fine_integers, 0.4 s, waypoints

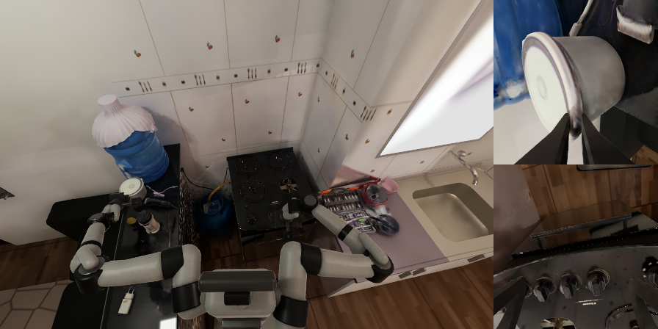R 312 -204 174, 1 -5 -100, 6 100 -5, 89. L 468 589 228, 79 7 -61, -61 -6 -79, 10. Camera -104 -34 1159, 63 1 -77, -2 -100 -3
31247,-20387,17362,928,31322,-794,8933,46824,58879,22763,-17392,15825,-7810,1013

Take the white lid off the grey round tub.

31152,-20069,17364,928,31322,-777,8933,46324,58817,22768,-17372,15841,-7818,468
